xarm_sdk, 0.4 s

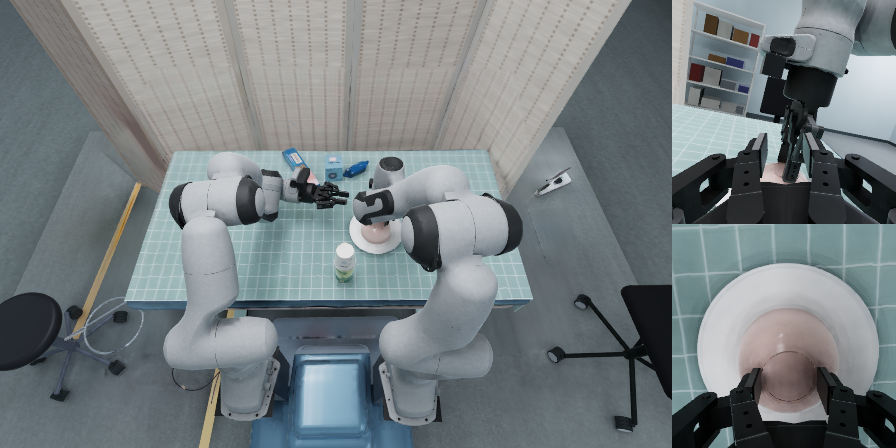R 497 -163 77, 0 1 -100, -1 -100 -1, 47. L 547 -31 153, -17 -98 5, -95 18 25, 32. Camera -170 -20 1188, 51 1 -86, 3 -100 0
right.set_servo_cartesian([497.2, -162.5, 77.2, -179.5, -0.1, -0.7])
right.set_gripper_position(465)
left.set_servo_cartesian([547.1, -30.8, 153.0, 78.9, -75.1, 0.8])
left.set_gripper_position(316)

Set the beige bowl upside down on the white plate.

right.set_servo_cartesian([498.3, -161.7, 76.3, -180.1, -0.3, -0.8])
right.set_gripper_position(624)
left.set_servo_cartesian([546.8, -30.9, 153.0, 79.0, -75.1, 0.7])
left.set_gripper_position(315)
